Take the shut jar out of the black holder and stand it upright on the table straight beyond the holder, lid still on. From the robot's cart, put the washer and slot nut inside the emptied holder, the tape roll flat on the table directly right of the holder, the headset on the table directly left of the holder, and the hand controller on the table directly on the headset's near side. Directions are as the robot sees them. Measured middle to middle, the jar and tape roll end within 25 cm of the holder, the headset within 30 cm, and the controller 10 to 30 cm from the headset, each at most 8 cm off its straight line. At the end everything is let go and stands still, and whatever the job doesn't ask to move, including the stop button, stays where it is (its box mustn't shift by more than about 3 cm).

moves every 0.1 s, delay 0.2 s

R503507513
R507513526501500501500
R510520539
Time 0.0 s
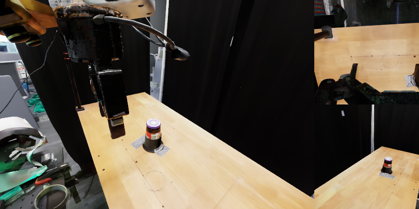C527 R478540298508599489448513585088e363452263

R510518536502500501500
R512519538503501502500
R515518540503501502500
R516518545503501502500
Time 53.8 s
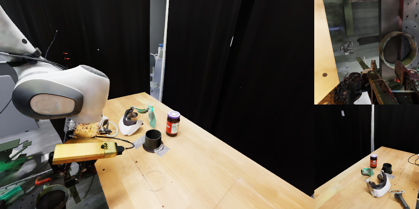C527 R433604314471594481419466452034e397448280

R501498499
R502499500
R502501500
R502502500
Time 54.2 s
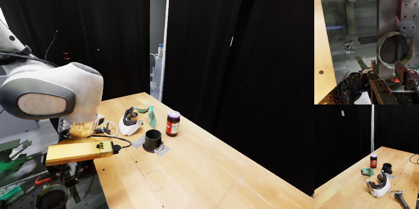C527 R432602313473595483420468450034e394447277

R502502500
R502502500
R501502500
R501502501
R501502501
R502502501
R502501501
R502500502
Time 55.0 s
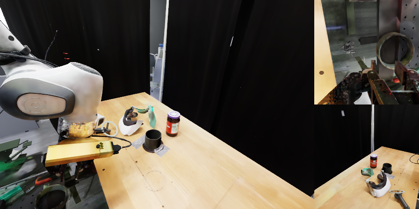C527 R432602313473595483420468450034e394447277

hold
hold
hold
hold
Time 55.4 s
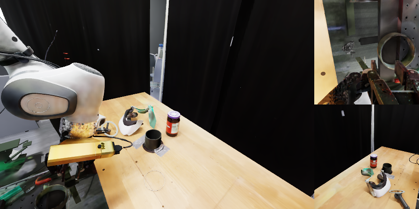C527 R433603313473595482419468450034e395447278

hold
R494514498
R490528495
R486537494
R482546492
R481549493
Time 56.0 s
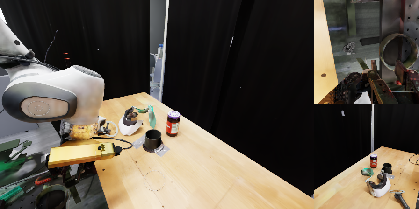C527 R432607313474595482419469450034e398448282

R483547493
R487534495501500502466
R492521496501499502466
R496510499501499501469
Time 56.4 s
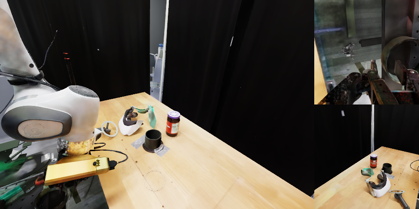C527 R428618311473595482419468451033e406451292

R500503503502499500479
R500500504502500500490
R499500503
R498500502
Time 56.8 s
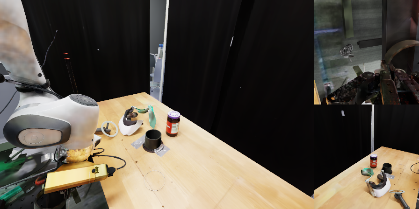C527 R427622310473594482419467451003e410453297

hold
hold
hold
hold
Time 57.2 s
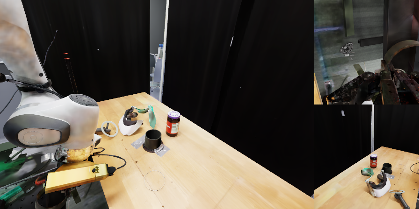C527 R427622311472595483420467450003e410453297

hold
R503488501
R506476503
R511458507
R514443508
R512450507
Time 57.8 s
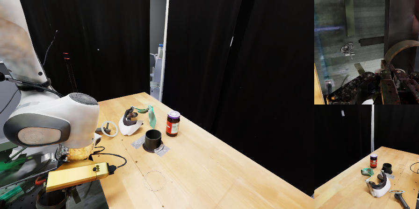C527 R428620311473595483420468450003e409452295

R509462502
R504478496
R501488491
R500494489497501501497
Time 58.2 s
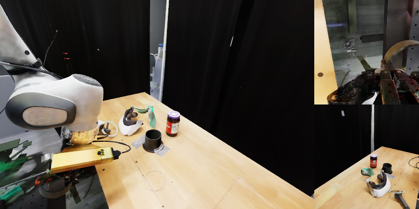C527 R431609316473595485420469449003e400448285

R500495489497501501497
R501495492
R501495495
R500496498
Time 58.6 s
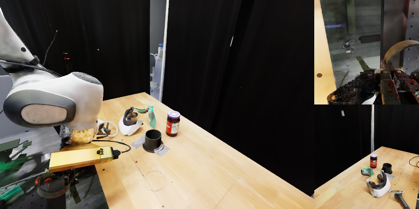C527 R431608314472595484420468450003e399448283

R500498500
hold
hold
hold
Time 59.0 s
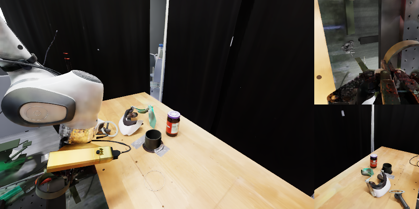C527 R431607313472595483420468450003e398448281

hold
R515500505500502498497
R529500509500505497497
R543499513501507496497
R540500511501506496497
R543503511500506496497
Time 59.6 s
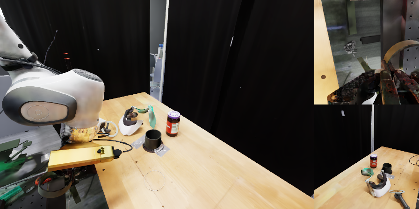C527 R435605315474595485417470453003e398448281

R545505512500506496497
R550505514500507496497
R542507512500506497497
R544508513500506496497
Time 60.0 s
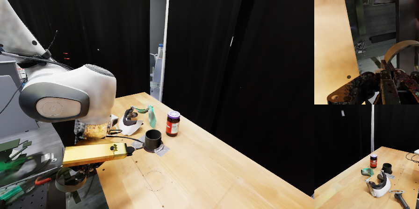C527 R445604317477597488414474457003e400448282

R545508515500507496497
R551507518501508496497
R542508516501507496497
R544509516501507496497
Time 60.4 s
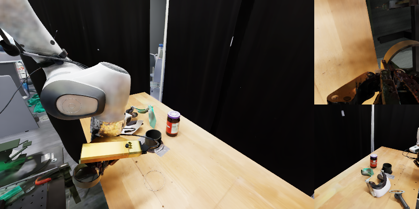C527 R458603320480598490410478463003e405450286

R545510517501508496497
R550509520502509496497
R542510518502507497497
R544511518502507496497
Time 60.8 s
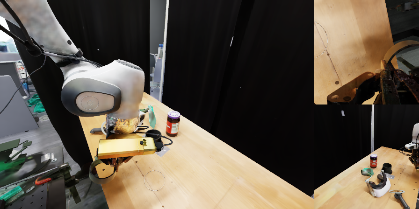C527 R468602322483598491407481468003e409451289

R545511519502507496497
R550510521502509495497
R542511518502507496497
R544512519502507496497
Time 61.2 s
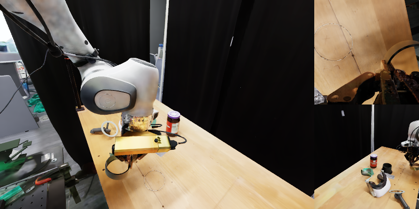C527 R480601325487599493404485474003e413453292

R546512519502508496497
R551512521502509495497
R543512519502507496497
R544515520502507496497
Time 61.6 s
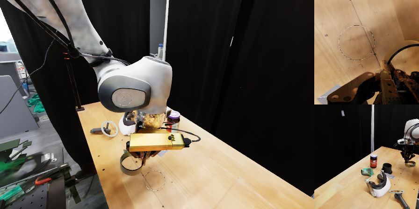C527 R493600328491600496402491482003e418456296

R545516521502507496497
R551517522502508496497
R542517520502506497497
R542524520502505497497
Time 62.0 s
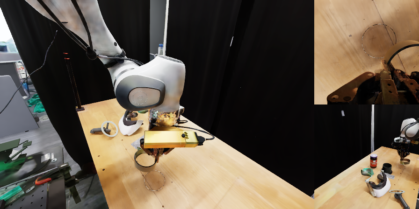C527 R503600330495600497401494488003e423458299

R542529520502505498497
R546533522502505498497
R539531521502504498497
R534535521502503499497
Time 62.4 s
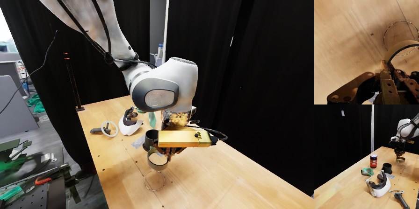C527 R516602333498600498400498493003e429464303

R528536520502502499497
R525536520
R522534519
R520532518503501500497
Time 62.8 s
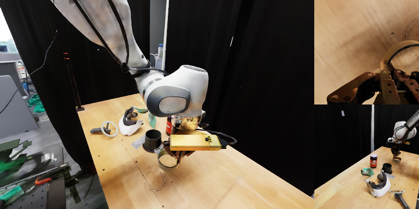C527 R523606334499600497400499495003e435469306

R517529517503501500497
R514527516503501500497
R512525516
R509524516
